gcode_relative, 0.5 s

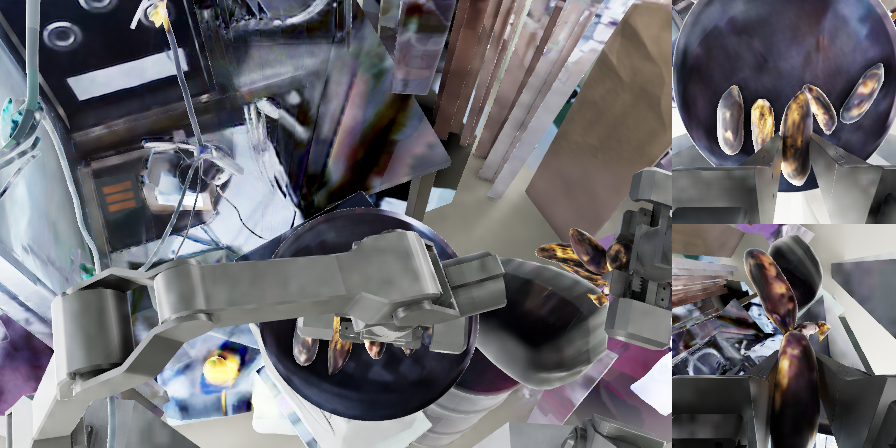R 228 -335 146, 28 14 -95, -94 22 -24, 26. L 161 -64 80, 21 6 -98, -3 -100 -6, 21. Camera -81 -28 810, 46 3 -89, 6 -100 0

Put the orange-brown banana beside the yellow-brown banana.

T1 G91 G1 X0.0 Y0.0 Z0.0 A0.0 B0.0 C0.0 S23.6
T2 G91 G1 X-5.2 Y0.9 Z-28.0 A-0.1 B-0.5 C2.0 S20.1
